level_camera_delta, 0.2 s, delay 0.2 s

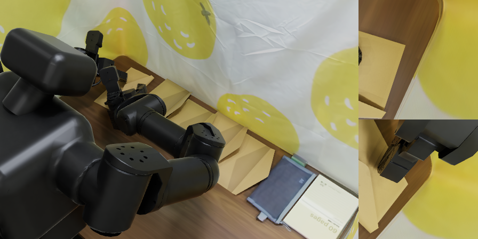R -175 1017 1013, -3 53 85, 96 -22 17, 71. L -201 1035 1094, 41 78 48, 90 -26 -35, 0. Camera 1056, 0 76 66, 100 0 0

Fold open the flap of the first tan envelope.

R527491487501501500499 L495507498499500503500
